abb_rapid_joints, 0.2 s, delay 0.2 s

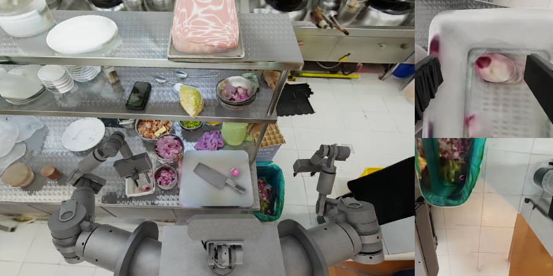R joints 120 -59 -71 -103 9 139 -8, 415 -545 -23, 1 -5 -100, 1 -100 5, 96. L joints 29 48 -44 -111 -101 116 81, 327 375 97, -37 -21 -90, -24 96 -13, 60. Camera -102 37 1184, 55 -1 -84, -1 -100 0
T_ROB_R: MoveAbsJ [120.0,-58.9,-71.3,-102.8,9.0,138.8,-8.5], vmax, fine, tool0;
T_ROB_R: g_MoveTo 95.9;
T_ROB_L: MoveAbsJ [29.3,47.5,-43.5,-110.5,-101.1,116.2,81.4], vmax, fine, tool0;
T_ROB_L: g_MoveTo 60.0;

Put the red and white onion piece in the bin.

T_ROB_L: MoveAbsJ [31.1,47.0,-43.4,-110.8,-99.6,115.4,82.7], vmax, fine, tool0;
T_ROB_L: g_MoveTo 59.8;
